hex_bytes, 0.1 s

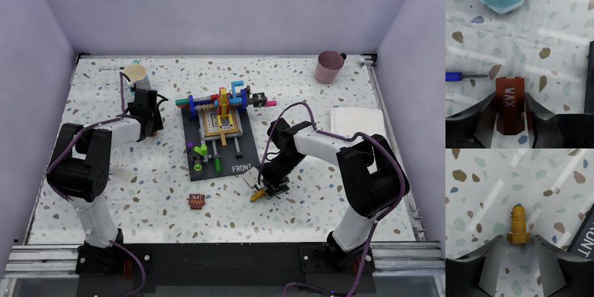R 119 930 362, -53 76 -37, -58 -1 81, 47. L -244 925 603, -17 71 69, 97 0 25, 36. Camera 949, 0 88 48, 100 0 0

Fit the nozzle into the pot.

80080080080080080084B8137FB7DC800800800FFF
